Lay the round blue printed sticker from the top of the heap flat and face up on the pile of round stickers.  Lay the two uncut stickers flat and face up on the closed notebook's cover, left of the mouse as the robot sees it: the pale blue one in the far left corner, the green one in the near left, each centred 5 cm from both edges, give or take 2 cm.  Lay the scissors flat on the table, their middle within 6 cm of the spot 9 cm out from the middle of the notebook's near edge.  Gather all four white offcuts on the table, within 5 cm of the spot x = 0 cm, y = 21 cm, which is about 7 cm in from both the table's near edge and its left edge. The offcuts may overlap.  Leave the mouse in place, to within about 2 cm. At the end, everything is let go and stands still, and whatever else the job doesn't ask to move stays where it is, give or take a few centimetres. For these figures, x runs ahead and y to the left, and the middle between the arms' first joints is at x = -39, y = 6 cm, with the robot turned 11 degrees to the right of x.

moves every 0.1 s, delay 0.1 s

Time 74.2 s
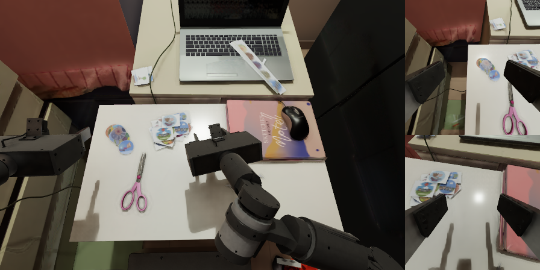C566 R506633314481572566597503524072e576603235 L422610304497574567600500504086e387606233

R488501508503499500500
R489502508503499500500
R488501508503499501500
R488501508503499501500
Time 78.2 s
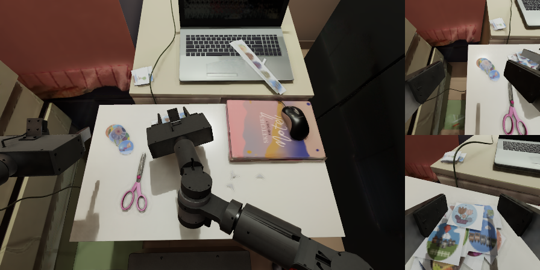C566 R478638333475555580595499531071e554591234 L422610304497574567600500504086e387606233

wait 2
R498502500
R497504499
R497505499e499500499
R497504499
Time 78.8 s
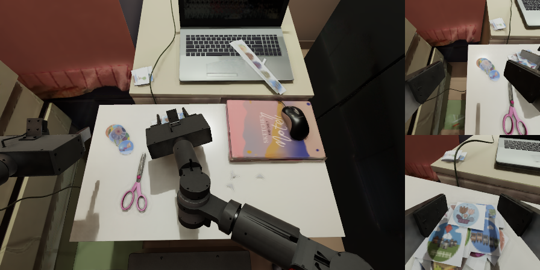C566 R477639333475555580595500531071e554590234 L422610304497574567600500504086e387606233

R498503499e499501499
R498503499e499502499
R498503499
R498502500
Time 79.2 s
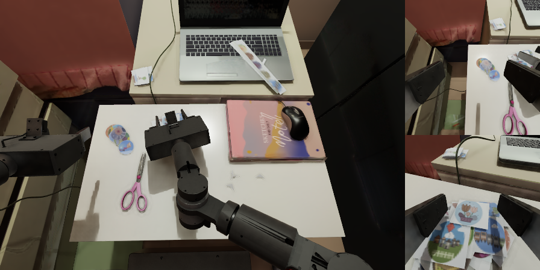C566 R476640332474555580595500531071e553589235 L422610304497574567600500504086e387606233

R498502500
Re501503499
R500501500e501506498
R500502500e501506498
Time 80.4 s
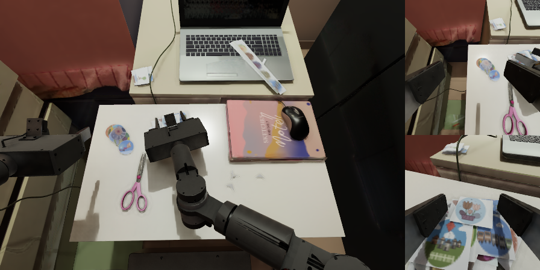C566 R476643332474555580595500531071e551587235 L422610304497574567600500504086e387606233

Re502507498
Re502507498
Re502507498
Re502507498
Re502507498
R500500500501500501477
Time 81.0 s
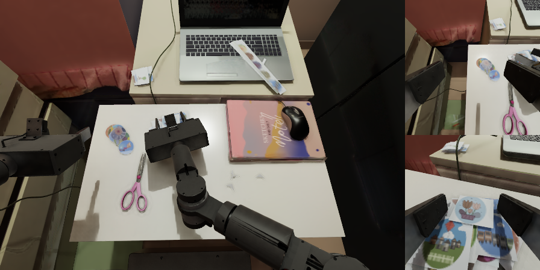C566 R476644332474555580595499531071e551586235 L422610304497574567600500504086e387606233

R500500500501500501477
R501500501500500500492
hold
hold
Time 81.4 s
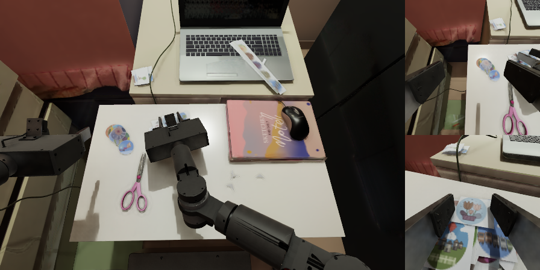C566 R476643333474554580595500531050e552586235 L422610304497574567600500504086e387606233

hold
R500476500
R500453500
R500444500
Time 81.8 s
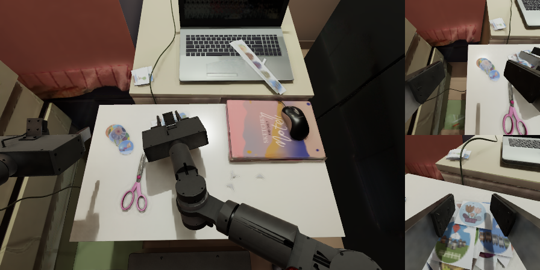C566 R475637332473554580595500532049e553584237 L422610304497574567600500504086e387606233

R501444501
R500469501
R499492500
hold
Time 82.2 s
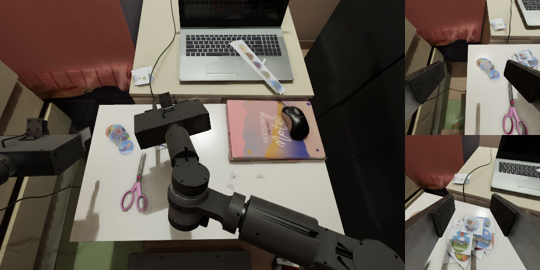C566 R475620333473554580595500531049e556580240 L422610304497574567600500504086e387606233

hold
R500500500500500499523
R500500500500500499523
R500500500500500500506
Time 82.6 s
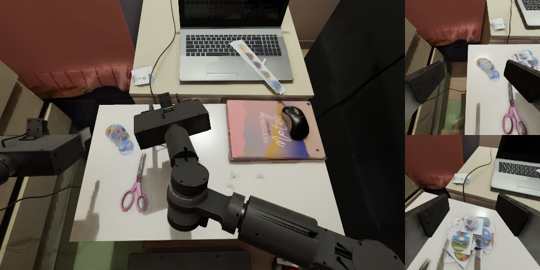C566 R475620332474554580595500531069e556580240 L422610304497574567600500504086e387606233

hold
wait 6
R500512501e501505499
R500538503500498500500e500514495
R501557502500497500500e500522492
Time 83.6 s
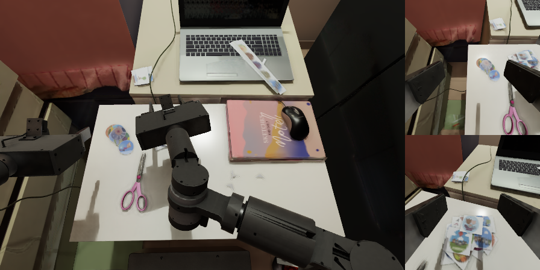C566 R476622333474554580595500531072e556581239 L422610304497574567600500504086e387606233

R502548499500497500500e500518492
R500521498e500509497
R500504499
hold
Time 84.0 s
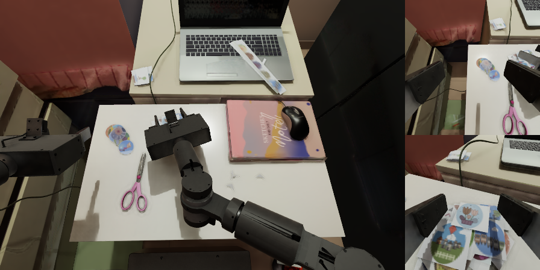C566 R476639333471554579594500534072e555588237 L422610304497574567600500504086e387606233

hold
hold
R500502500
R500504500500501500500
R500504499
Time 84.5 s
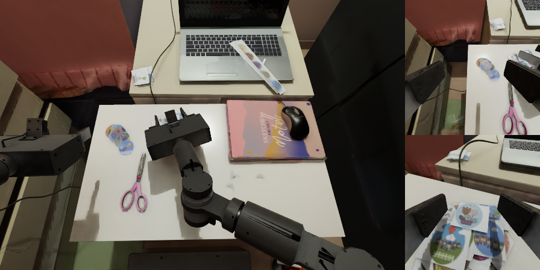C566 R476640333471554579594500534072e555588236 L422610304497574567600500504086e387606233

R499503498
R500503499500501500500
R500503499e494504495
R499503499
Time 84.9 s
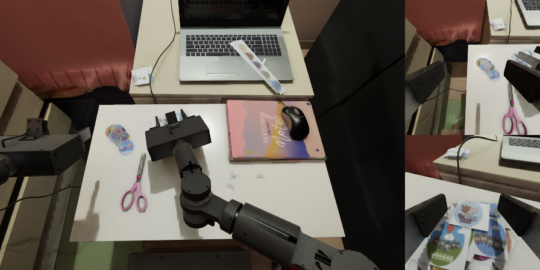C566 R476641333472554579594500533072e555589236 L422610304497574567600500504086e387606233

R499503499
R500502499500501500500
R500502499
R499502500
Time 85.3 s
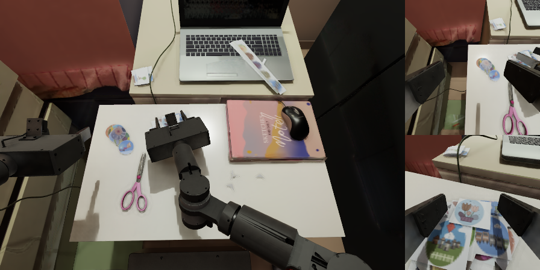C566 R476642332473554579595500532072e553590234 L422610304497574567600500504086e387606233

R499502500
R500503500
R500503500
R500502500
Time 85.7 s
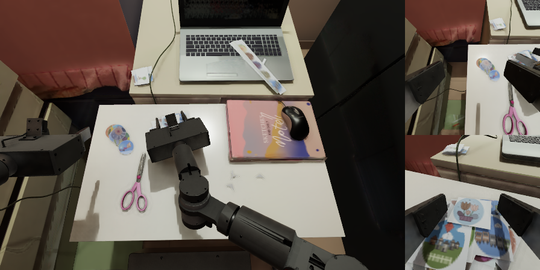C566 R476643332473554580595500532072e553590234 L422610304497574567600500504086e387606233

R500502499
R500503499
R500502500
hold
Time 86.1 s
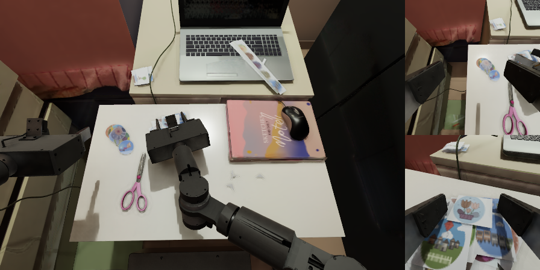C566 R476644332473554580595500532072e553590234 L422610304497574567600500504086e387606233

hold
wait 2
R499499500
hold
hold
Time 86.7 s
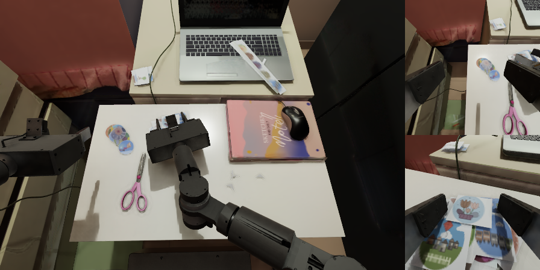C566 R476644332473554580595500532072e552590234 L422610304497574567600500504086e387606233

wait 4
R500499500
hold
hold
hold
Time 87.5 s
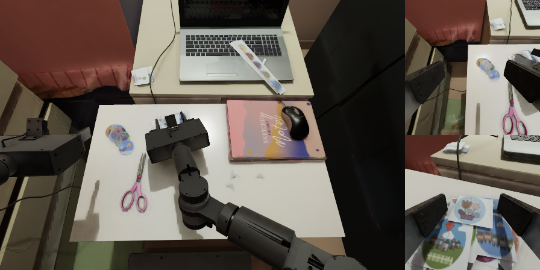C566 R476644332473554580595500532072e552590234 L422610304497574567600500504086e387606233

hold
R500500500500500500476
R500500500500500500476
R500500500500500500490
R500500500500500500490
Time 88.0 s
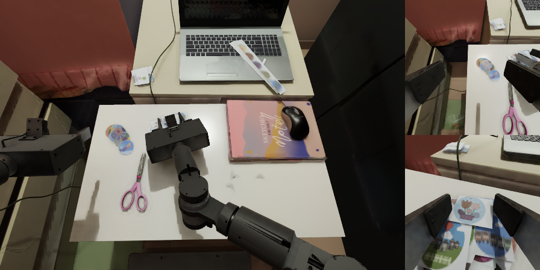C566 R476644332473554580595500532058e553589234 L422610304497574567600500504086e387606233

R500500500500500500490
R500476500
R500452500
R500444501
R501444501
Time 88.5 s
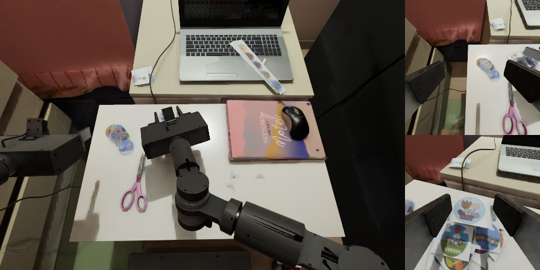C566 R475631332473554579595500533058e556585238 L422610304497574567600500504086e387606233

R501468501e501493503
R501493501
hold
hold
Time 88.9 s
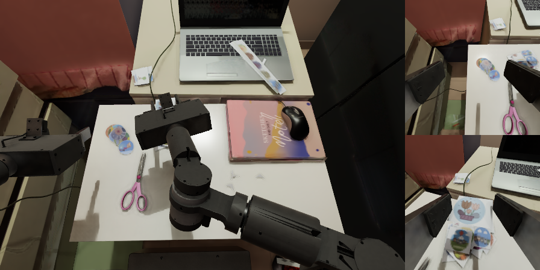C566 R475620332473554579595500532058e558581240 L422610304497574567600500504086e387606233

hold
R518507505499505500490e506504501
R563524515498517500490e523514504
R610538521498529499490e541524505
R634540516499534499490e550529501
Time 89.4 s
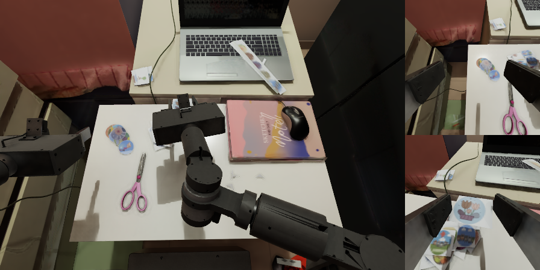C566 R494626336487556582599501515058e563585241 L422610304497574567600500504086e387606233

R627531506501531499490e549526498
R586518499502521498490e534517496
R535507498501508499490e513507498
R506502500
